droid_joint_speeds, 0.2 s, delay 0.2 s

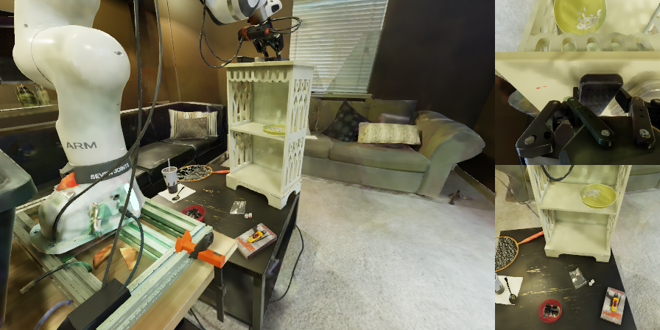R joints 2 9 -10 -105 -1 155 4, 753 -100 757, 63 -11 -77, 17 99 0, 57. Camera -204 -507 674, 79 45 -41, 49 -87 0

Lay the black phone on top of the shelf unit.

[0.02, 0.00, -0.01, 0.03, -0.05, -0.05, 0.07, 0.81]
